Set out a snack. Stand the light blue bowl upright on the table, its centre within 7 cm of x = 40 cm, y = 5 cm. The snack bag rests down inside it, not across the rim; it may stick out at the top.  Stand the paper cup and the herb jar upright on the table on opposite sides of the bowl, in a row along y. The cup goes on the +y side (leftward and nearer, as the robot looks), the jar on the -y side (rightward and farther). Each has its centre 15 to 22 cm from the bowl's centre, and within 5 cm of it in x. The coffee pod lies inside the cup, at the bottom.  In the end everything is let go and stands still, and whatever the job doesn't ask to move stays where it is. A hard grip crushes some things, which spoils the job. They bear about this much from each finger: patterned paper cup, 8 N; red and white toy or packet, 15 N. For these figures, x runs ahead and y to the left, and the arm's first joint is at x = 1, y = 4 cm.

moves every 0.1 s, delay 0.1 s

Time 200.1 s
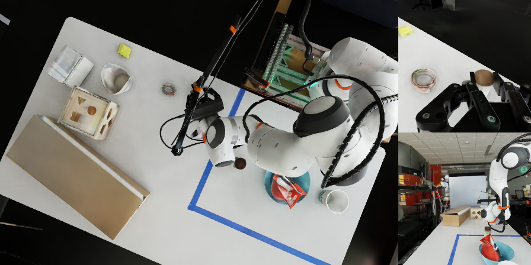C586 R501817319474544586596500529034e581685260

R535467469496503498490
R556463456495505497490
R572463447493507496490
R581465444493507495490
R584467444493507494490
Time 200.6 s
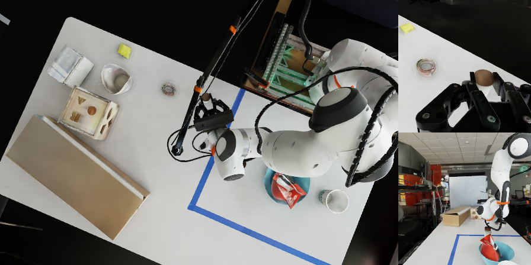C586 R514810302477550583597503526034e590675264

R584468447493507494490
R582470449492507494490
R581471451492507495490
R581472451492508495490
R580473451492508496490
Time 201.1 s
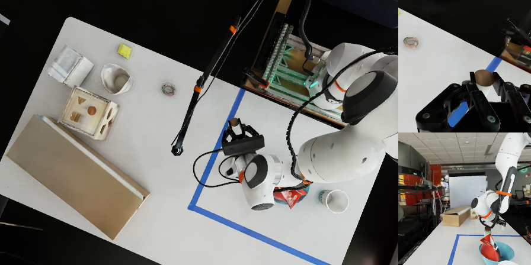C586 R540801278484560579598501519034e603664271

R580474450492508496490
R579476450492507497490
R578477450492507497490
R577477449492507497490
R575478448492508497490
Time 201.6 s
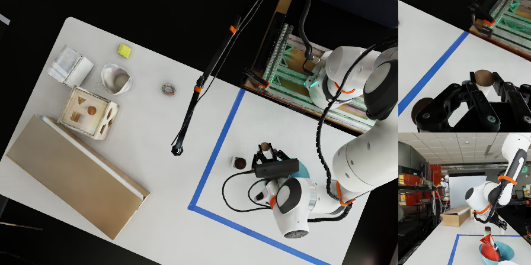C586 R567794255490570571599501513034e612658277

R574478447492508497490
R573479447493508497490
R573480446493507497490
R572481446493507498490
R572482445493507498490
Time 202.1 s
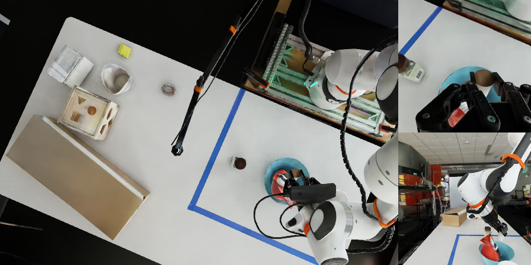C586 R591788231496579561600501505034e618656279

R572482446493507498490
R572483446493507498490
R571485446494507498490
R564488452495507498490
R557492457497506498490
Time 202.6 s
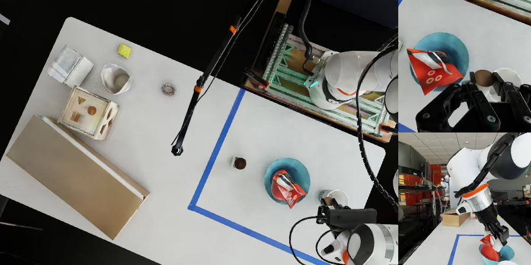C586 R616780208499588548600502499034e623657277

R543496470499505498490
R532500480501504498490
R521502492503503498490
R515503499504502497490
R512503504504502497490
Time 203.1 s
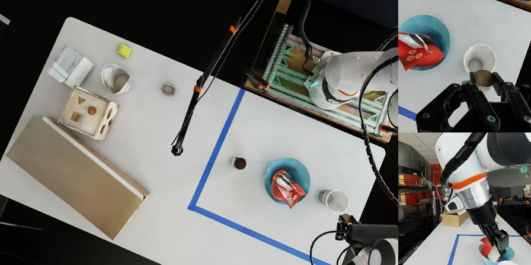C586 R624779198500590544600502495034e625658274

R511503506504502497490
R511502506504502497490
R511502506504501498490
R508502505503501498490
R505502503
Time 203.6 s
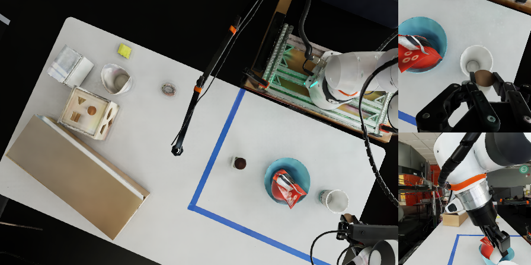C586 R627779199502589546600500494034e625659273

R502501501
hold
hold
hold
hold
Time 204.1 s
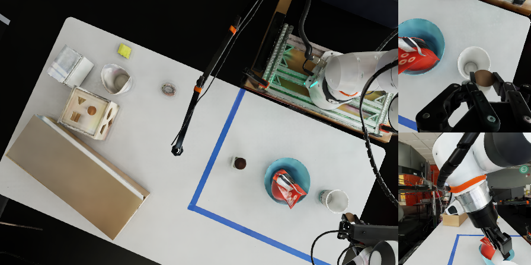C586 R627779199503588547600500493034e626659272

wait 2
R500503508
R501505516
R501513530
R502519542
R502528537
R501534528497499500490
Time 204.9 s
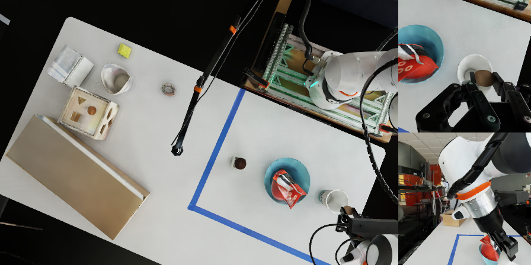C586 R628784208503587550600500494034e626659272

R501540516496500500490
R501544508496500500490
R501542503496500500490
R501539501
R501532500
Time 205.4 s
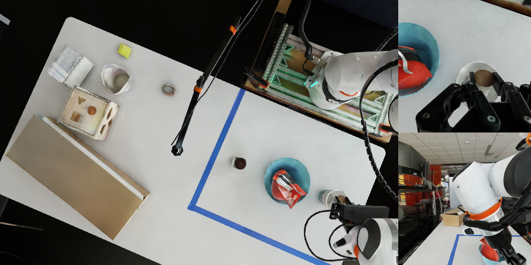C586 R628798212503587549600500493034e626660270

R501526499
R501517498
R501510498
R501506498
R501504498
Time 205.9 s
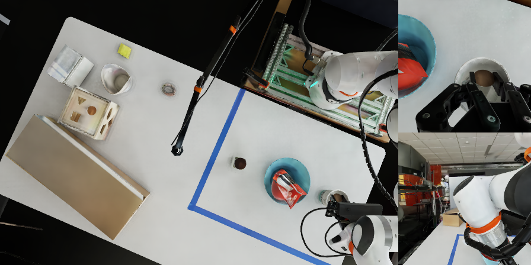C586 R628804212503587549600501493034e626662267

R501503498
R501503500
R501502502499499499514
R501501502499499499505
R501499501500499499505
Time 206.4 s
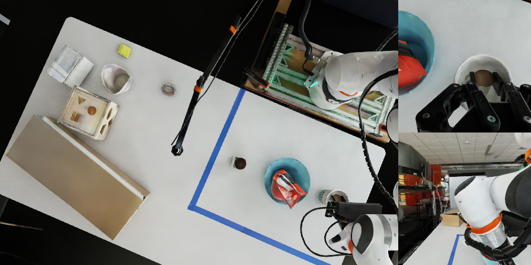C586 R628805211503588547600500493042e626662267

R501498501
R501498501
R500498501
R500498501
R499498501
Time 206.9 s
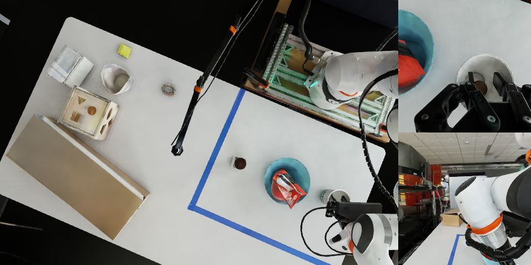C586 R628805212503588547600500494038e626662267

R499498501
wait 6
R500491500
R500482500
R500468500
R500457501
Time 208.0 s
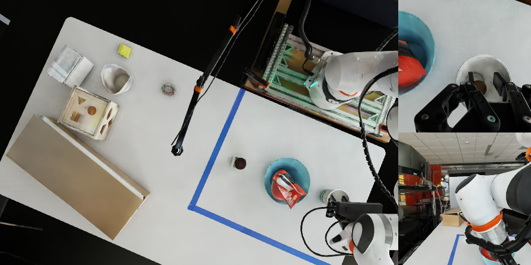C586 R628802212503588547600499494038e626660270

R500445500
R499437499
R499446499
R499458499
R498476499
